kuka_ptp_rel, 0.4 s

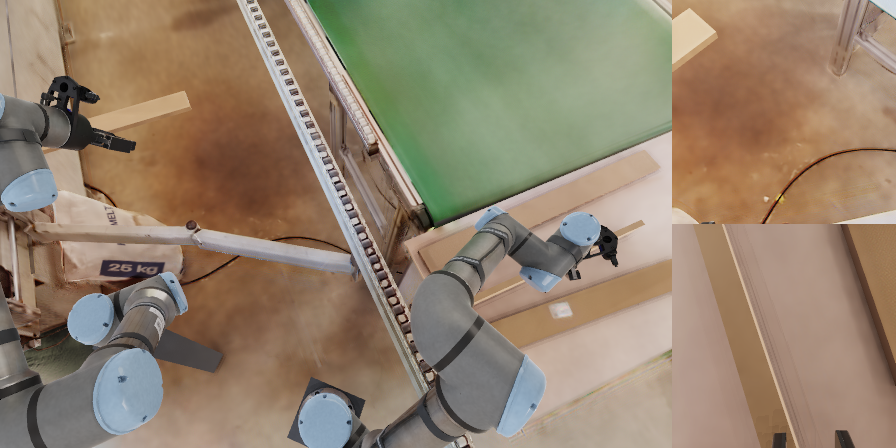R joints -113 -126 -84 -42 77 38, 624 -785 108, 18 -33 -93, -89 -45 -1, 26. L joints -45 -52 -110 -85 70 41, 374 361 432, 50 0 -87, 1 -100 0, 88. Camera 44 -314 1187, 38 15 -91, 37 -93 0

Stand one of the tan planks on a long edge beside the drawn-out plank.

R: PTP_REL {A1 -2.22, A2 -4.22, A3 9.65, A4 -14.19, A5 1.15, A6 27.91}
R: GRIP(66.6)
